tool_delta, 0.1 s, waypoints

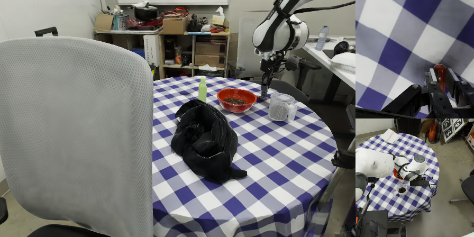R 383 412 865, 0 100 -1, -50 -1 -86, 18. Camera 439, -1 52 85, 100 1 0

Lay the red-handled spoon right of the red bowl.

R494495507501499498482
